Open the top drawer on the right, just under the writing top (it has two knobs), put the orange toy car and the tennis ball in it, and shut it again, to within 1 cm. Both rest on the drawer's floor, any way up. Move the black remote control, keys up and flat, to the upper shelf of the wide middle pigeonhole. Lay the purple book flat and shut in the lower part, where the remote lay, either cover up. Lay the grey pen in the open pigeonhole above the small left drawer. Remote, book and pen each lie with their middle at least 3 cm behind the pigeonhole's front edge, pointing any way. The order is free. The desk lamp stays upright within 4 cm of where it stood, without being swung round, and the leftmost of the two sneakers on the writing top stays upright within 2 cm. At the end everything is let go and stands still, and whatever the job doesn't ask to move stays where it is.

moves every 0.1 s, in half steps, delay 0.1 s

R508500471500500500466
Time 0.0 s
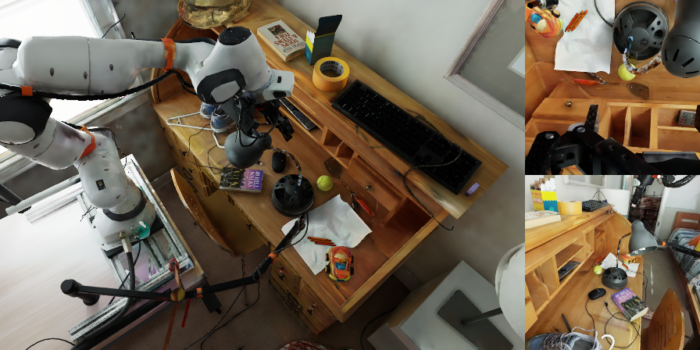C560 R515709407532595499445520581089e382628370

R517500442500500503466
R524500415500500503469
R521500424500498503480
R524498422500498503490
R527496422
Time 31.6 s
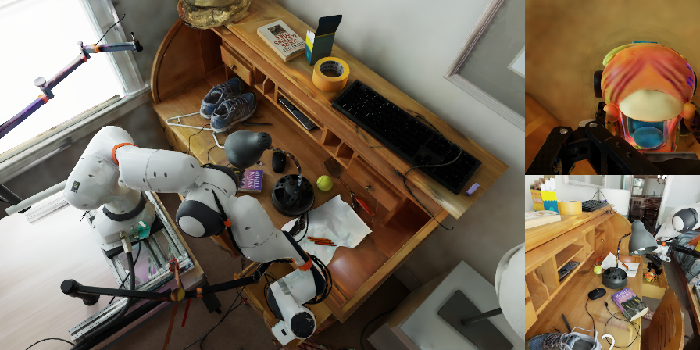C560 R532850303502597522599501489075e467708352

hold
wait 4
R498500501500500500514
R498500501500500500514
R498500501500500500514
R497500500500500500508
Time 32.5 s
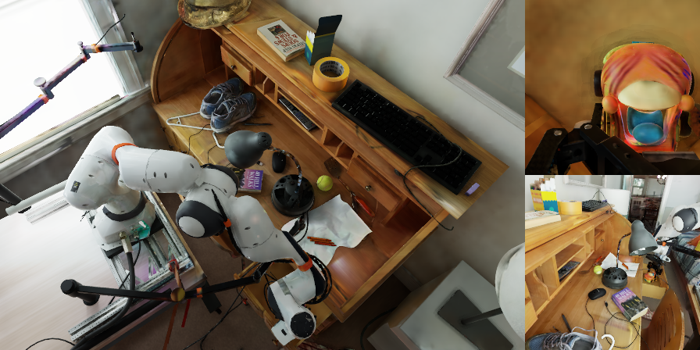C560 R532850304502597523599501489089e467707351

R501450494502492496500
R503402490504482495500
R506358491507474492500
R502326493508470494500
R490358500509476498500
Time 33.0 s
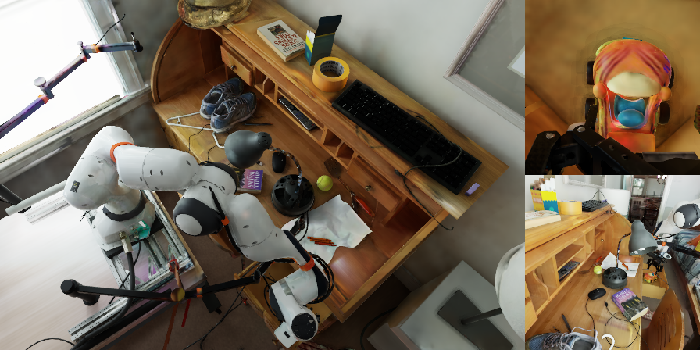C560 R536838301506597524600494499088e466700351

R485362516509470498500
R483368530510464497500
R490376550508454494500
R499380566508450491500
R504400582509448488500
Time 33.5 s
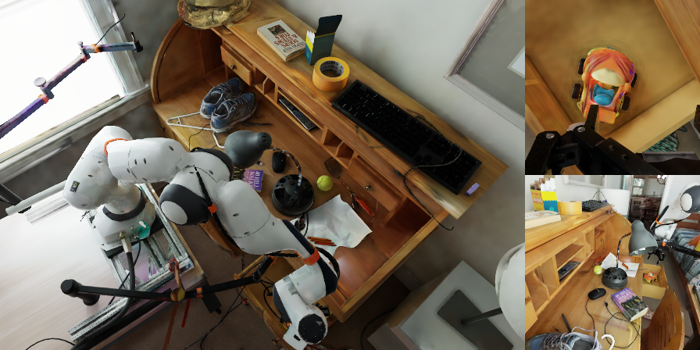C560 R540815304508595529597486520088e463685352

R507416592509446488500
R505436596507448490500
R506448595504448489500
R497462572504460495500
R498466571504462495500
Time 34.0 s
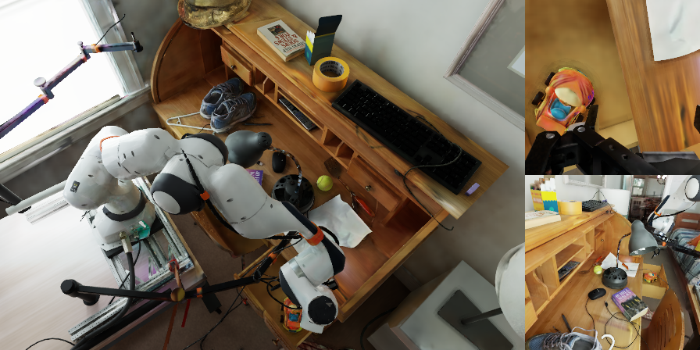C560 R547804320510593535584473547088e461676354

R502466573504462495500
R500468567504464495500
R504466572505464496500
R509464576505462496500
R510466573503462498500
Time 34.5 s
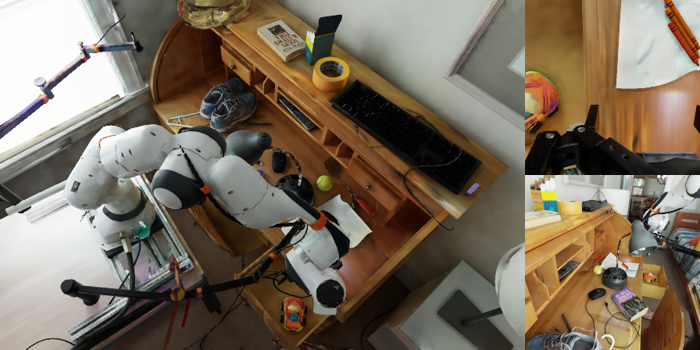C560 R552800333509591540570465563088e461674357

R516466575503462498500
R523468578503462498500
R524470579503462498500
R529474578503462498500
R530480577503462500500
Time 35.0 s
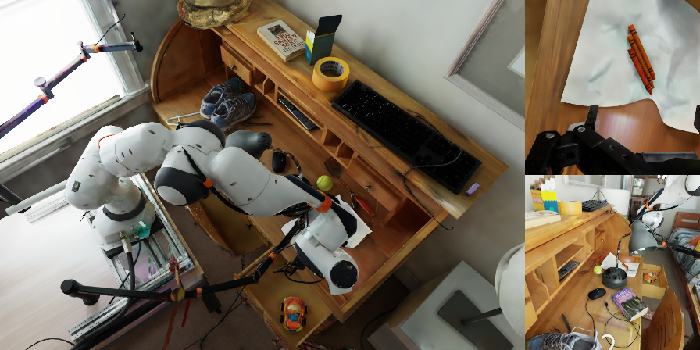C560 R559794349506589546552458574088e461674360

R532484576503462500500
R522496553500470503500
R522500553500470500500
R524502559500468500500
R527500570502464499500
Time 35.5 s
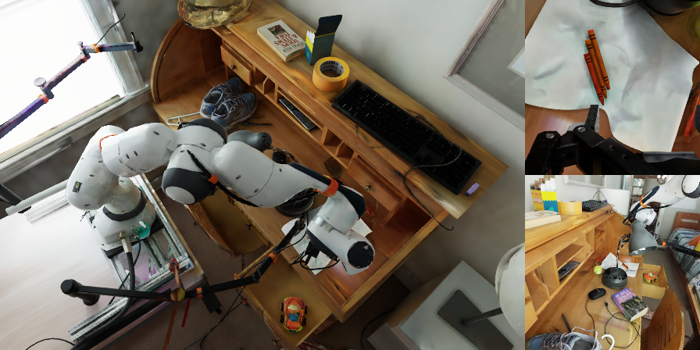C560 R566790363502587550535453581088e463677362

R518504551498472501500
R516506555499470498500
R514510562499466496500
R513508568501466494500
R508512577500464490500
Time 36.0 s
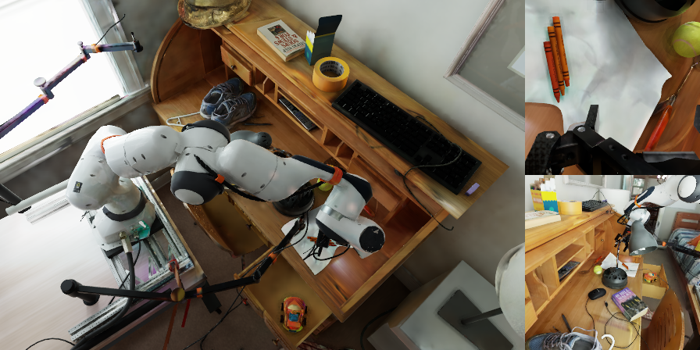C560 R571789376499585553518448584088e465682365

R501516582502460486500
R496518568500466487500
R489524568500466483500
R482530569500466477500
R478530557498472481500
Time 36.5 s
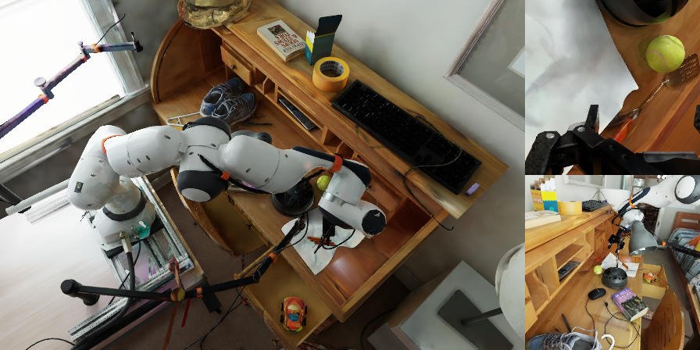C560 R572790391498583556493444582088e466683368

R469532558500474480500
R462526556502476479500
R461520554503478480500
R462510536502484486500
R464504529502486489500
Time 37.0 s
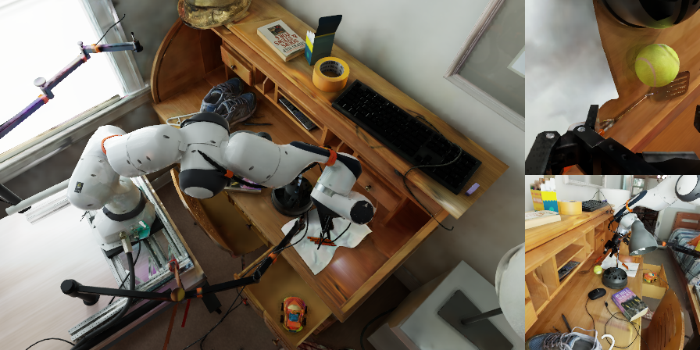C560 R570796403501581559473444578088e466682370

R465502524500488490500
R468502524500488490500
R468502521501490492500
R470502517501492494500
R472500513501492494500
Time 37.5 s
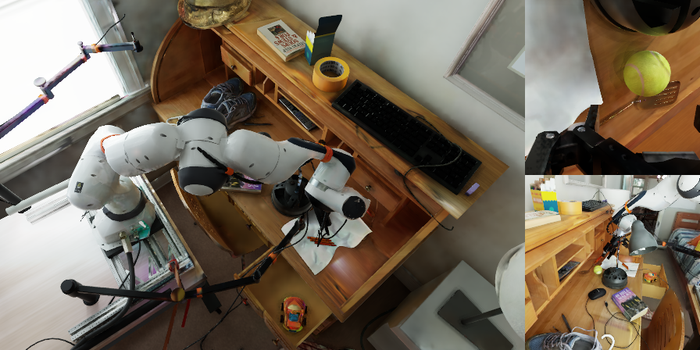C560 R567798408502580560463445575088e466680371

R474500512501494494500
R475500514501494494500
R476500511502494496500
R478498507
R480498500
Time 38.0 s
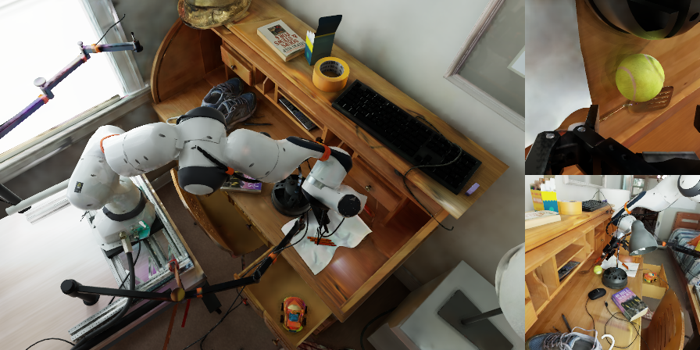C560 R566798411503579561458445572088e465679371

R482496496
R484496495
R485496496
R485496496
R486496498
